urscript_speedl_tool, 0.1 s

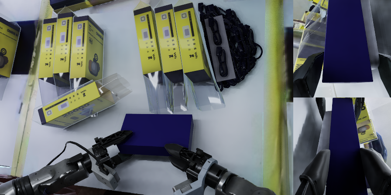R -124 646 15, -87 25 43, 2 -85 53, 38. L -227 667 41, 84 32 44, -5 85 -53, 65. Camera 717, -26 94 22, 96 27 0

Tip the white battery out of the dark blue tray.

speedl(in_tool([0.000, 0.000, 0.000, 0.00, 0.00, 0.00]), a=5) # right
rq_move(157) # right
speedl(in_tool([0.002, 0.004, -0.103, 0.00, 0.00, 0.00]), a=5) # left
rq_move(19) # left
